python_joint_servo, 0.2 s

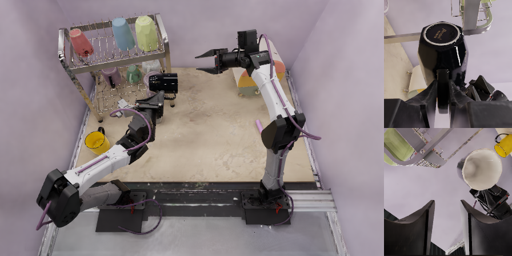R joints 16 116 127 -46 -50 98, 441 -21 369, 29 87 -39, -66 -11 -74, 36. L joints -38 63 37 27 -39 -83, 344 132 298, 100 1 0, 0 -12 99, 15. Camera -169 15 954, 49 -1 -87, 0 -100 1
right.servo_j([0.278, 2.030, 2.216, -0.810, -0.866, 1.702])
right.gripper.move(0.036)
left.servo_j([-0.670, 1.108, 0.643, 0.475, -0.689, -1.442])
left.gripper.move(0.015)

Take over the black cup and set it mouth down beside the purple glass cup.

right.servo_j([0.342, 1.943, 2.050, -0.820, -0.696, 1.476])
left.servo_j([-0.427, 0.979, 0.541, 0.454, -0.414, -1.077])
left.gripper.move(0.000)
